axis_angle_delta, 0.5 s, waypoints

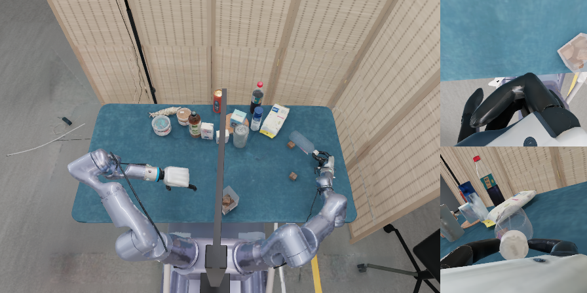R 546 -489 68, 83 55 -10, 47 -78 -41, 31, tips -10 97 112, -24 125 139, -27 79 86, -39 82 70, -56 79 65. L 272 163 187, -24 -4 -97, -1 -100 5, 96, tips 14 75 133, 26 159 138, 30 80 88, 41 82 68, 57 79 64. Camera -136 0 1289, 50 0 -87, 4 -100 2

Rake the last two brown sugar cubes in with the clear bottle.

right position: -3.9 4.1 -0.3; rotation: 0.08 0.12 0.99 18.2; gripper: 0.0; thumb: 0.0 0.0 0.0; index: 0.0 -0.1 0.0
left position: 0.0 0.0 0.0; gripper: 10.1; thumb: 0.0 0.0 0.0; index: 0.0 0.0 0.0
